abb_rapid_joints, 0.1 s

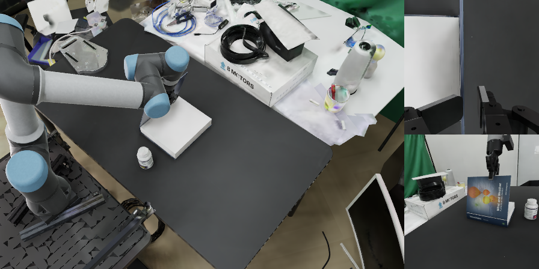R joints -210 -78 107 -107 -70 148, 525 -45 236, 0 40 -92, -1 92 40, 16. Camera -21 -758 1310, 40 37 -84, 67 -74 -1
MoveAbsJ [-209.5,-77.9,107.2,-107.1,-69.7,147.6], vmax, fine, tool0;
g_MoveTo 15.6;

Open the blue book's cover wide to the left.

MoveAbsJ [-198.3,-81.4,109.4,-114.2,-79.0,160.7], vmax, fine, tool0;
